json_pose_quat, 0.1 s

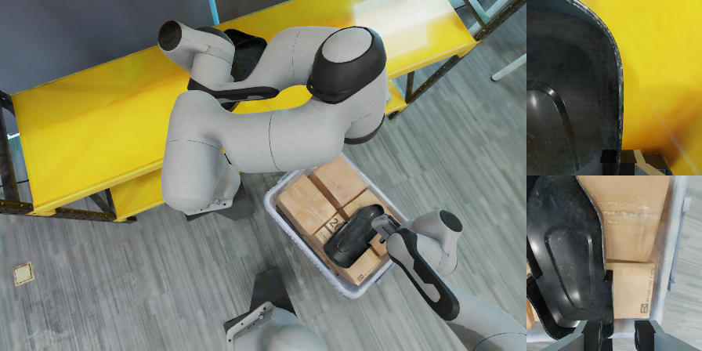R 479 -177 -67, -31 -16 -94, 33 -94 5, 23. L 110 601 139, 25 23 -94, -60 80 4, 2. Camera 70 33 906, 9 21 -97, 92 -38 0
{"right": {"position": [0.479, -0.177, -0.067], "rotation": [0.054, 0.971, 0.161, -0.166], "gripper": 0.023}, "left": {"position": [0.110, 0.601, 0.139], "rotation": [0.156, -0.308, 0.936, 0.070], "gripper": 0.002}}

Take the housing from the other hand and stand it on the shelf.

{"right": {"rotation": [0.054, 0.971, 0.161, -0.167], "gripper": 0.026}, "left": {"position": [0.046, 0.621, 0.139], "rotation": [0.148, -0.360, 0.918, 0.079], "gripper": 0.000}}
